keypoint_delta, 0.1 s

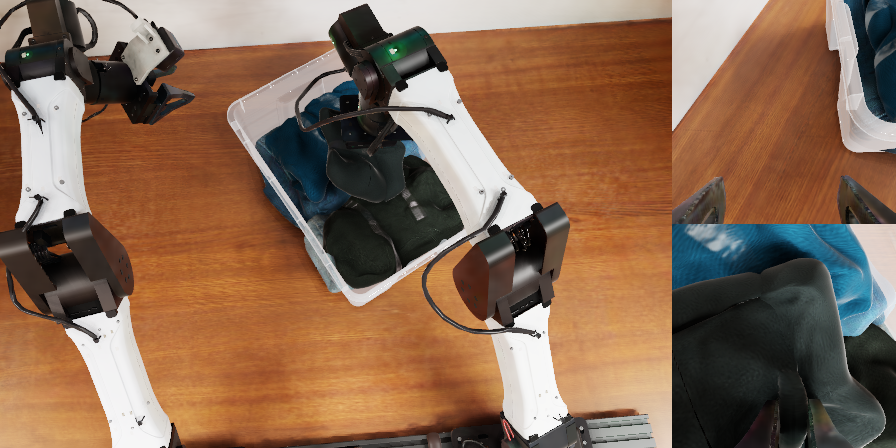R 57 738 420, -3 98 19, 100 2 5, 10. L -244 728 507, 61 65 44, 53 7 -84, 56. Camera 903, 0 94 35, 100 0 0

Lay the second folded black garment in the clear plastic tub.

R490521505518503490497501488 L500500500498500504502500496
